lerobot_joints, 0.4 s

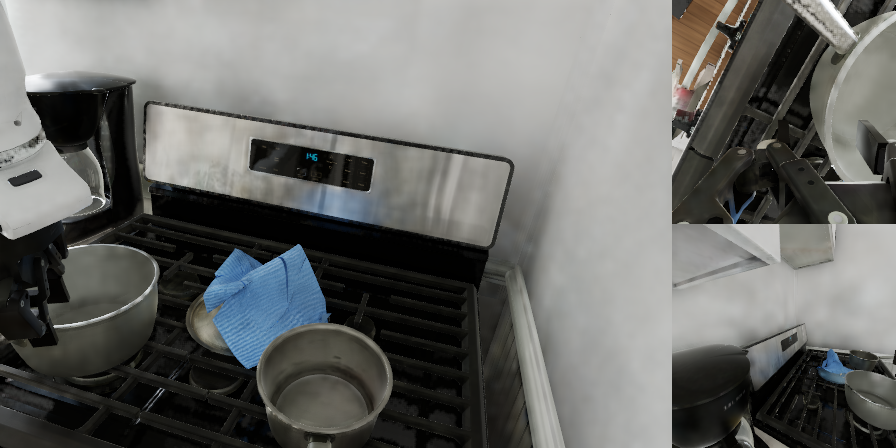R joints -24 -25 -12 -157 8 137 9, 338 -194 159, 17 13 -98, 74 64 21, 52. Camera 124 -605 474, 83 35 -43, 43 -90 10
{"j1.pos": -23.5, "j2.pos": -25.2, "j3.pos": -12.2, "j4.pos": -157.2, "j5.pos": 8.5, "j6.pos": 136.8, "j7.pos": 8.8, "grip.pos": 60}

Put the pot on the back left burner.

{"j1.pos": -21.1, "j2.pos": -21.4, "j3.pos": -13.1, "j4.pos": -158.5, "j5.pos": 12.1, "j6.pos": 141.8, "j7.pos": 7.1, "grip.pos": 60}
